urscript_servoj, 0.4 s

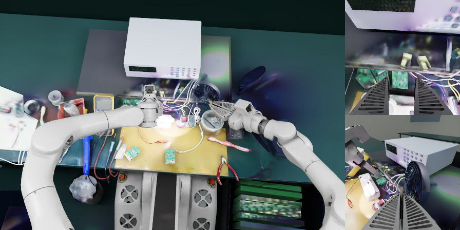R joints -16 -76 -97 -95 67 3 28, 621 -180 159, 53 70 -47, 80 -60 1, 4. L joints -2 32 110 -93 -138 8 59, 649 82 78, 51 3 -86, 6 -100 0, 60. Camera 58 -17 1316, 40 0 -92, 5 -100 2
servoj([-0.2735, -1.3243, -1.6887, -1.6530, 1.1678, 0.0488, 0.4942]) # right
rq_move(247) # right
servoj([-0.0386, 0.5598, 1.9246, -1.6178, -2.4074, 0.1339, 1.0244]) # left
rq_move(128) # left

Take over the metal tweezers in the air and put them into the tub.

servoj([-0.3433, -1.2846, -1.6741, -1.5952, 1.1570, 0.0908, 0.4973]) # right
rq_move(255) # right
servoj([-0.0552, 0.4864, 2.0085, -1.5088, -2.4429, 0.1243, 0.9362]) # left
rq_move(127) # left
